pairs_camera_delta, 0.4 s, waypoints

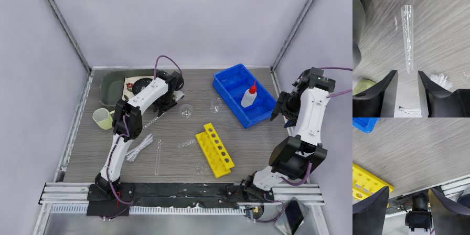R 425 13 834, 4 33 94, 87 44 -20, 54. L -93 -27 1043, -16 42 89, 65 73 -23, 26. Camera 951, -2 -51 -86

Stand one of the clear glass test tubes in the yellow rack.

R: position x=+12 y=+21 z=-1 rotation rx=-3.3 ry=+1.9 rz=-1.8 grip=+1 | L: position x=+0 y=+4 z=+5 rotation rx=-1.0 ry=-0.3 rz=+0.5 grip=-1
